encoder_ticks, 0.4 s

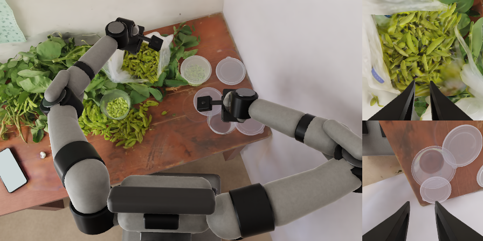R joints -90 66 -99 -129 20 48 -48, 298 -185 207, -1 -1 -100, 100 -1 -1, 33. L joints -55 24 -53 -67 -26 14 -78, 565 151 130, 1 1 -100, -97 24 0, 20. Camera -27 -28 1186, 29 0 -96, 3 -100 1
1023,2800,927,582,2277,2596,1504,33,1422,2322,1441,1288,1753,2210,1161,20

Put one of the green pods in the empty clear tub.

1021,2803,925,582,2275,2589,1507,34,1426,2300,1453,1317,1737,2188,1160,20
